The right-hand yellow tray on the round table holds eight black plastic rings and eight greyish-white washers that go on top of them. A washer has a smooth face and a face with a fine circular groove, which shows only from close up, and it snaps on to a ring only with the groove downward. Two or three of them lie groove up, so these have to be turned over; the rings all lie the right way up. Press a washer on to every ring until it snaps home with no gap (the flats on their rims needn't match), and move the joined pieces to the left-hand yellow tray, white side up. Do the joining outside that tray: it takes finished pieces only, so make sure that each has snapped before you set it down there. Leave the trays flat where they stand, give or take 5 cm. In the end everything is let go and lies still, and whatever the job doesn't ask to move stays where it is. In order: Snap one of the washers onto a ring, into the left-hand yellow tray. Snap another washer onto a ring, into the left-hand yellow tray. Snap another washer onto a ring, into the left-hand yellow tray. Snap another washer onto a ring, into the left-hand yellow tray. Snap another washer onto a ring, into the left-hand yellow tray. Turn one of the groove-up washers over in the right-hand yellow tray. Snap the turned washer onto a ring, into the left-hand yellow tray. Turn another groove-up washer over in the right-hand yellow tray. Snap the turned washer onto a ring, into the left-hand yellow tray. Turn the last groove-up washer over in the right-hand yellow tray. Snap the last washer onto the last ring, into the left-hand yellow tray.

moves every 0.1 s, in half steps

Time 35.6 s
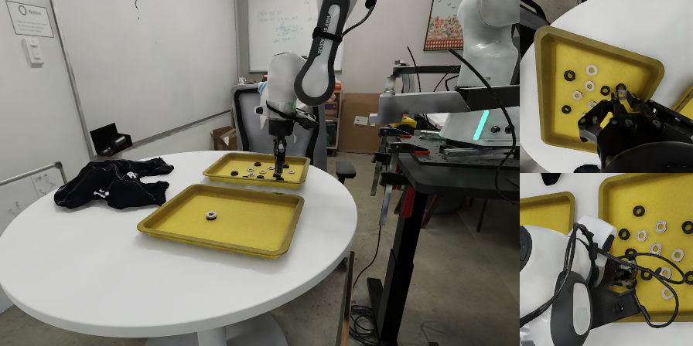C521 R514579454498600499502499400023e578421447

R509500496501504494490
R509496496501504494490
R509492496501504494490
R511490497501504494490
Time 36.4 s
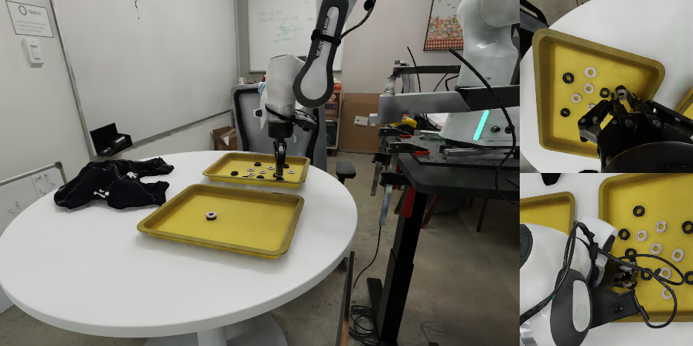C521 R515580454500600500501500400023e577422446

R505488498
R504490500
R504494500
R505498498
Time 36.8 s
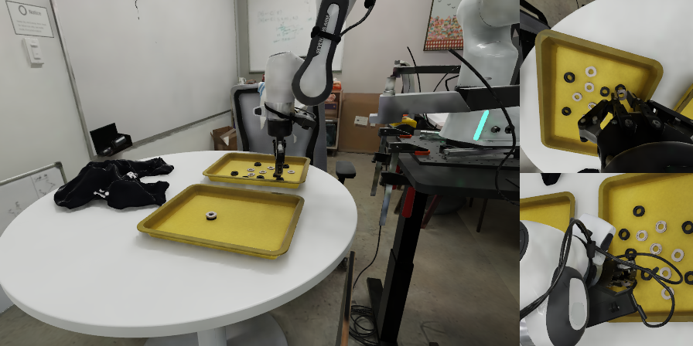C521 R515579454501600500500500400023e578421445

R507500499
R507500499
hold
hold
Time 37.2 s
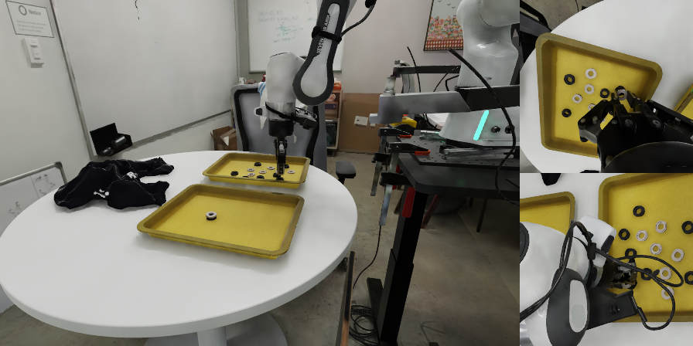C521 R516579454501600500500500400023e578420445

hold
hold
hold
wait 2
R496508500
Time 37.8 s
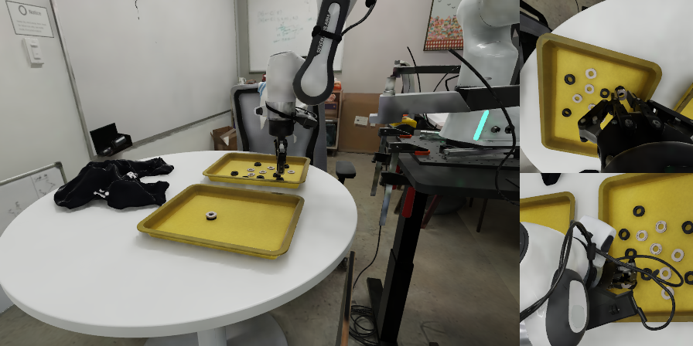C521 R516579454501600500500500400023e578420445

R496514500
R496516500
R496516500
R496518500
R496518500
R494518499
R494516499
R494516499
R493516501
R491512500
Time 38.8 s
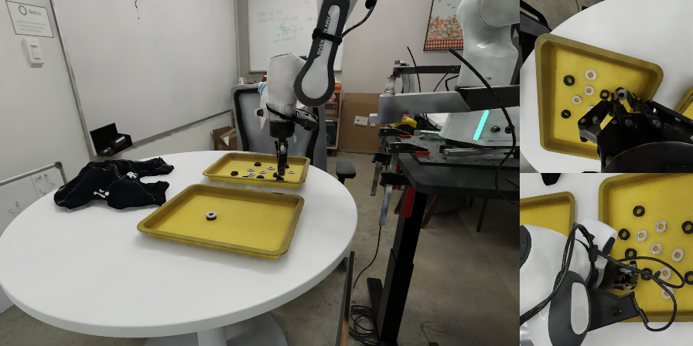C521 R516580454501600500500500400023e578421445

R491508500
R491504500
R494500499
R496498500
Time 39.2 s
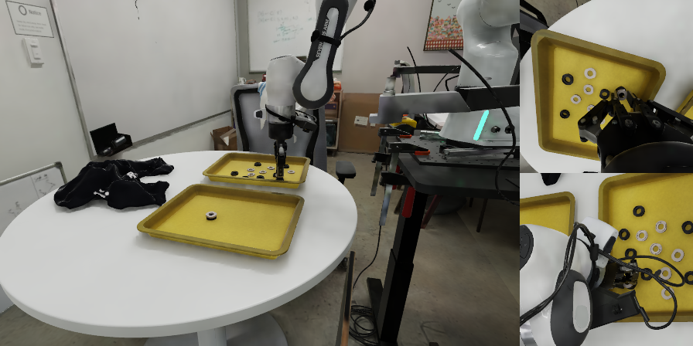C521 R515581454501600500500500400023e577422445

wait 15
R501504498
R500508500
R498512499500500500490
R497516501
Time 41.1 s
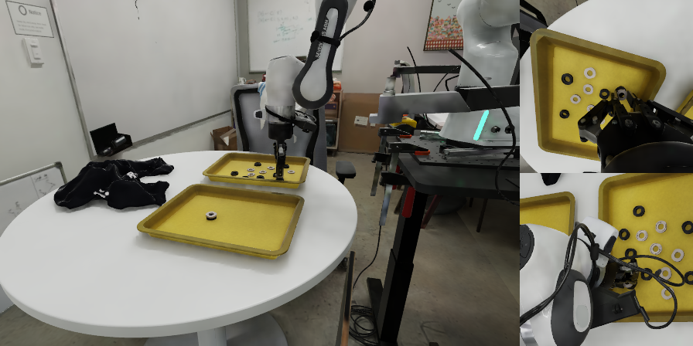C521 R515581454501600500500500400023e577422445

R496520500
R493522501
R488524501
R487526502
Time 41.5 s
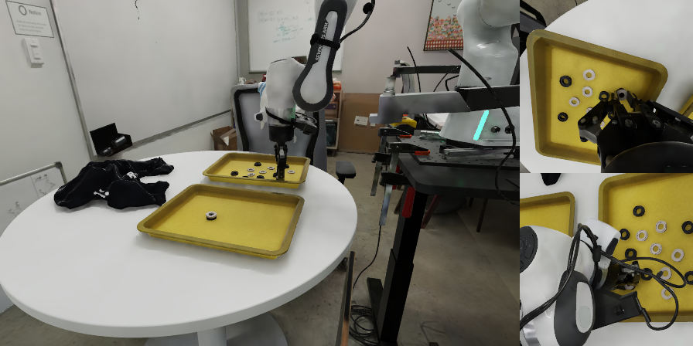C521 R516583453502600500500500400023e576424445

R487528502
R487528502
R487532502
R487536502
R486542501
R486548501
R486552501
R486558501
R486564501
R500500500500500500490
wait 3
R500486500
R499472497
R495452488
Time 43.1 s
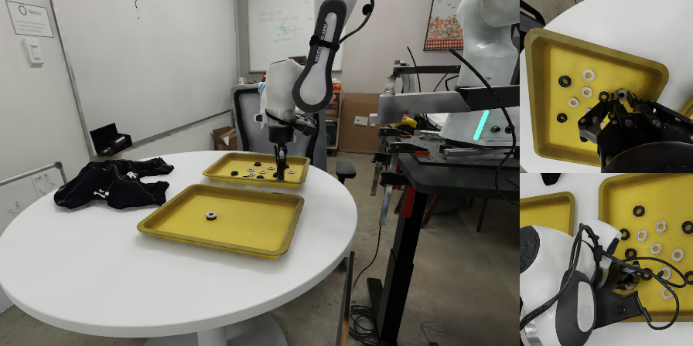C521 R516583453502600499500499400023e576424445

R491430479
R487428468
R488432459
R497452467
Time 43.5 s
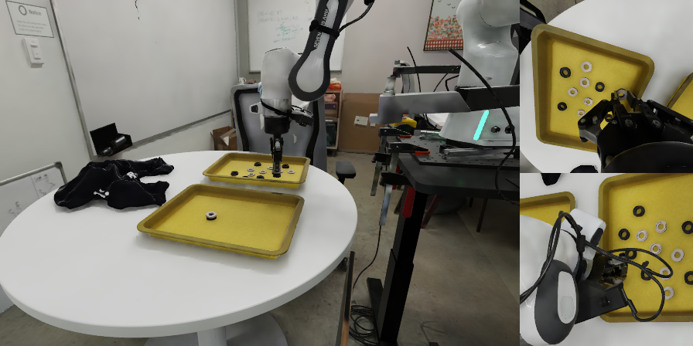C521 R512576450501600498502498400023e578420444

R505470478
R511482492
R512488499
R511488501
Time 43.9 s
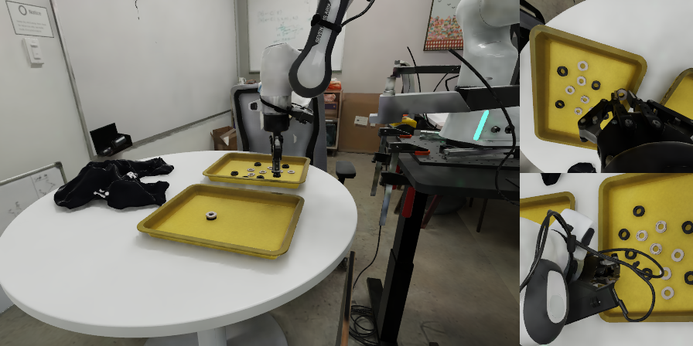C521 R512574448502600498502498400023e579418443

R508488502
R504490500
R502492501
hold
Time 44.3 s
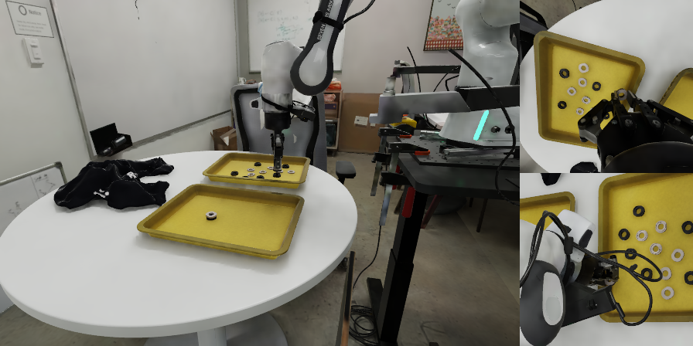C521 R513572448502600499500499400023e580416442

hold
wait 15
R492490489
R487476477
R471468453
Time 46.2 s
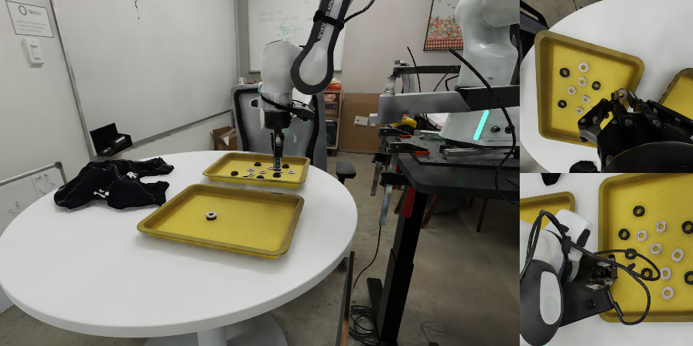C521 R513572447502600499501499400023e581416441

R460464431
R455462419
R453468414
R452476416
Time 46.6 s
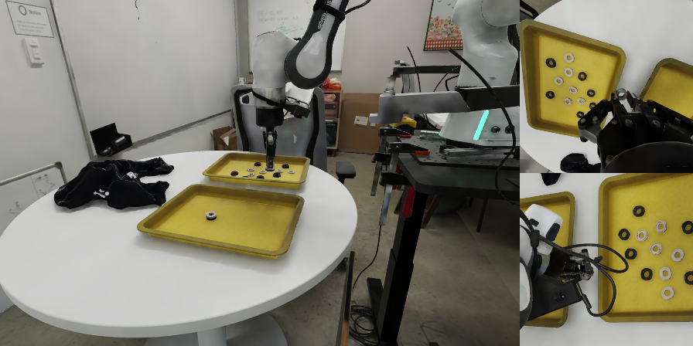C521 R506568435502600499501499400023e581416436

R451484417502502501490
R460492443
R460502443
R455510440
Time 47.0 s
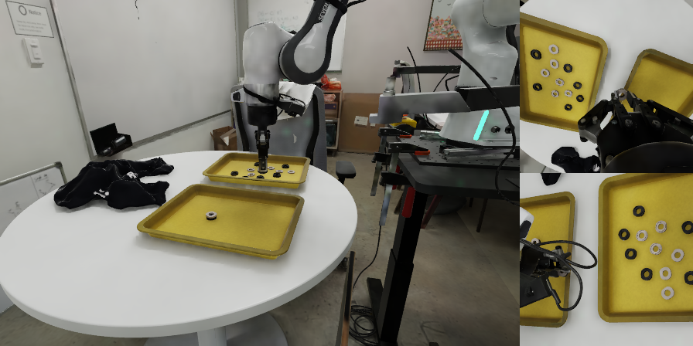C521 R502565425501600499502499400023e581416431

R448514432
R455514444
R455520440
R451524438
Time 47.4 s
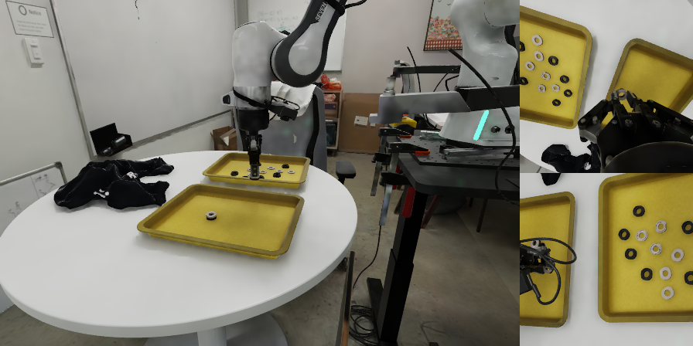C521 R496566415501600499502499400023e579420427

R445528428504502502490
R455524444
R454534442
R455540440
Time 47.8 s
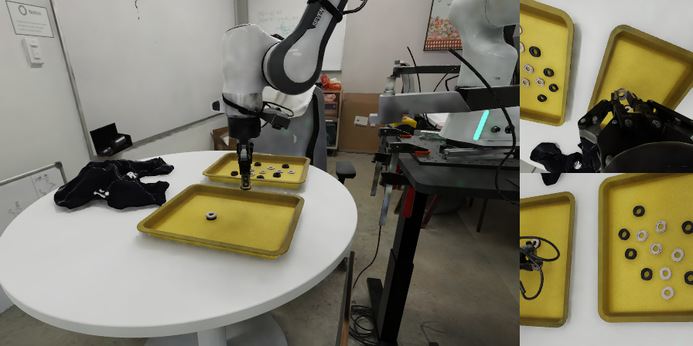C521 R490569404501600499502499400023e576427422

R450546437
R456540447
R462546457
R468548467
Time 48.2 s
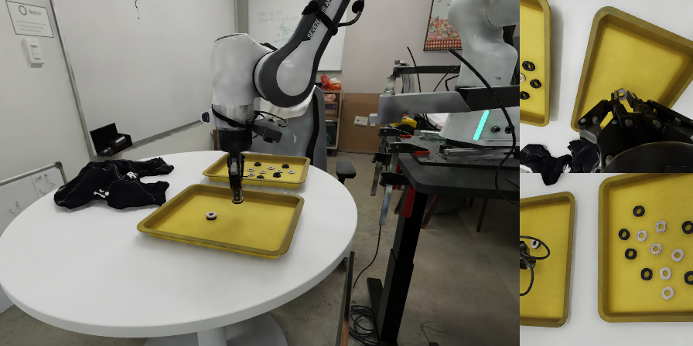C521 R486574396501600500502500400023e574435418

R471548473
R476544478
R478538482
R482528483
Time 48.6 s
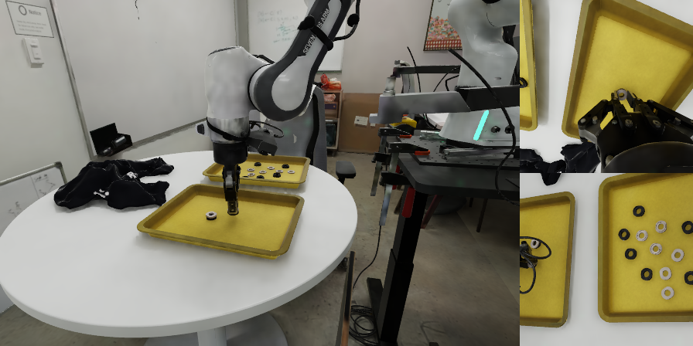C521 R483580394501600500502500400023e572441417

R486524488
R489522492
R490524493
R492524494
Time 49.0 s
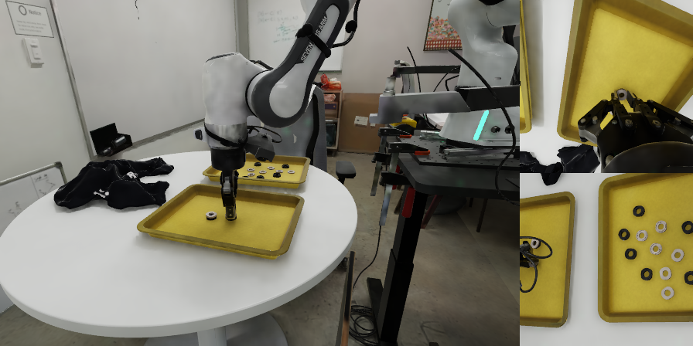C521 R482583393500600500502500400023e571444416

R494524494
R496518495
R496512495
R496512495
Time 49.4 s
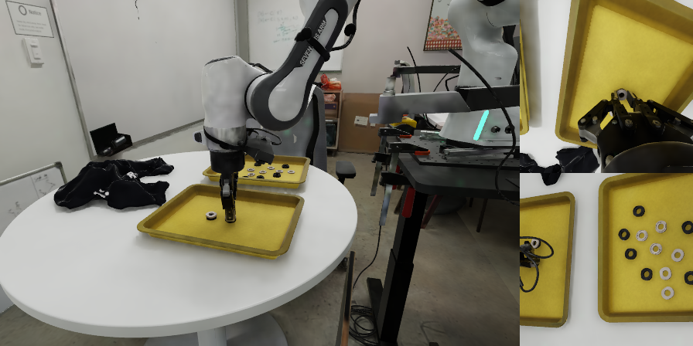C521 R482584392501600500502500400023e571446416

R496512495
R497512496
R497512496
R497512496
R497512496
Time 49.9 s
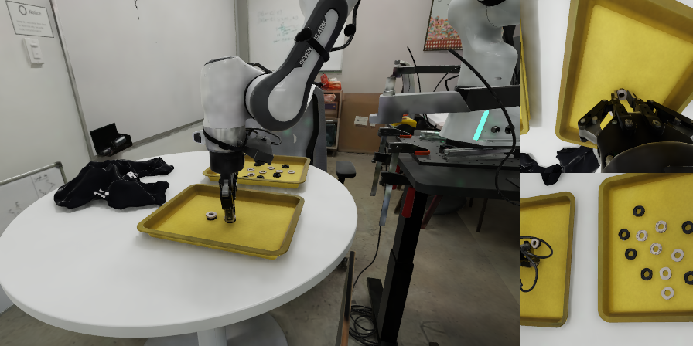C521 R482584392501600500501500400023e571446416

R497512496
R499512497
R499512497
R499510497499502502516
R499508497499502502516
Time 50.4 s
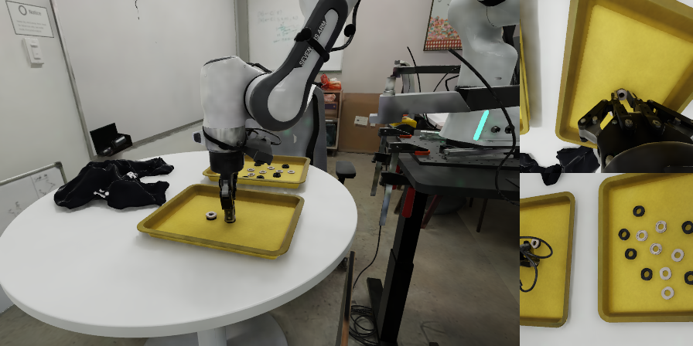C521 R482584392501600500501500400023e571446415

R499506497499502502516
R499504497499500502508
R497482501499508502500
R497460505499514502500
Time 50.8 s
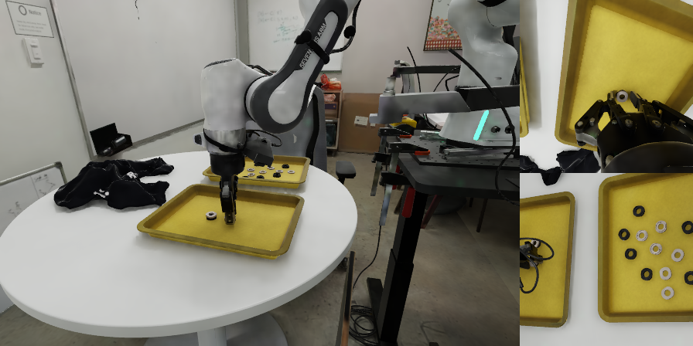C521 R482585392501600501500501400038e571447415

R506434535499522502500
R521410563499528502500
R537412583498530499500
R550420593496528498500
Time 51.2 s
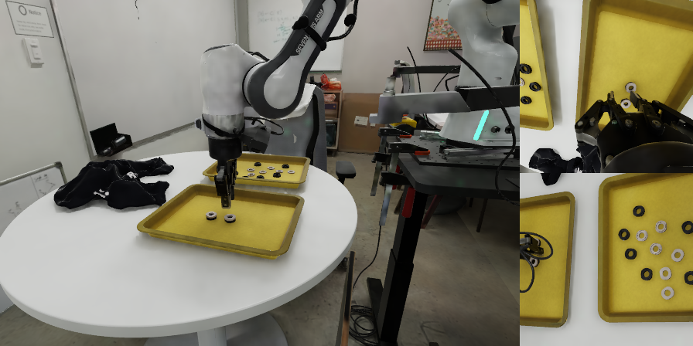C521 R480577401500600503487503401038e572440417

R558432592494528499500
R552452564494520499500
R551460561495520502500
R550466563495520502500
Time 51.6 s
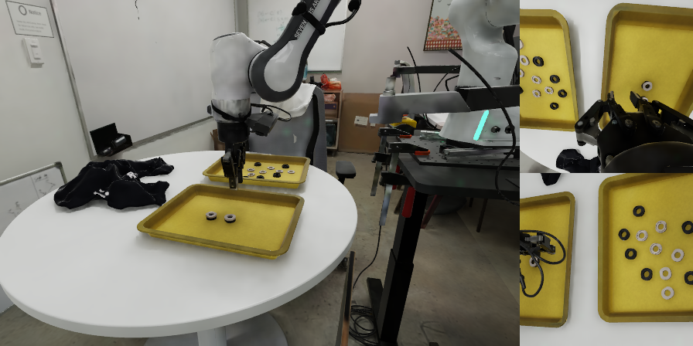C521 R485572413501600503477503403038e574432422

R551466575494522503500
R542468557494518503500
R541470563494520503500
R542470565494520503500
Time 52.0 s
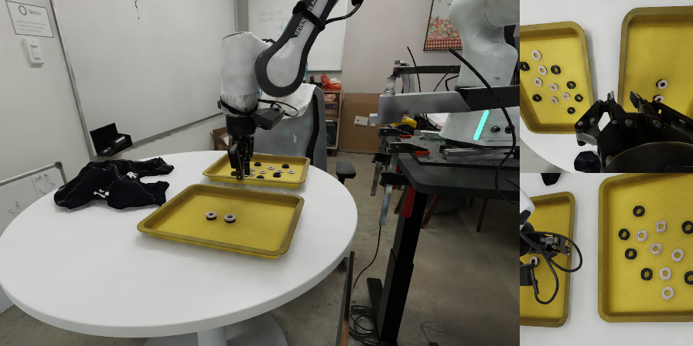C521 R489570424502600503469503405038e575427425

R545472576495522504500
R538474556495518504500
R539476559495518504500
R540478562494520503500
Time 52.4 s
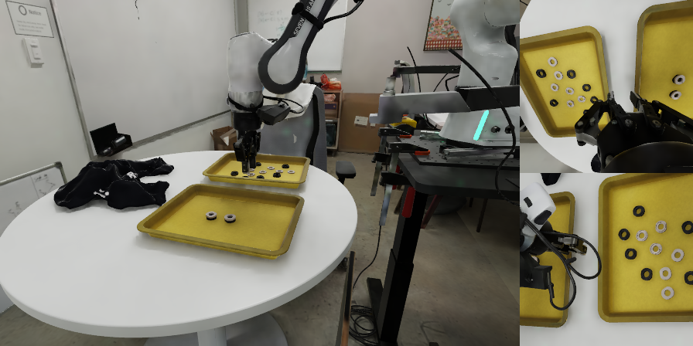C521 R492569435502600503461503408038e576425429

R542478574494524503500
R535478557494518506500
R535480562494518506500
R537484563494520506500
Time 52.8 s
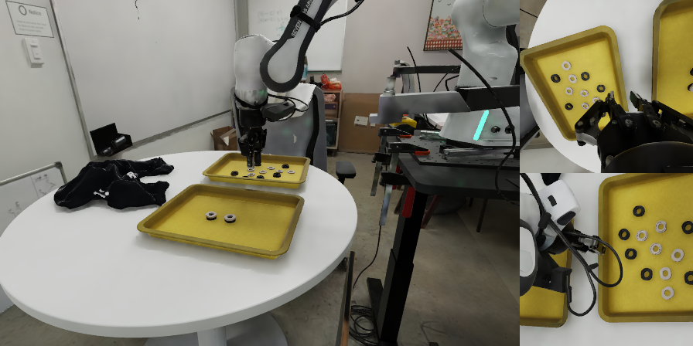C521 R496569446502600502452503412038e576423434

R541486572495522504500
R534484555495516504500
R533486558495516504500
R533488561494518506500
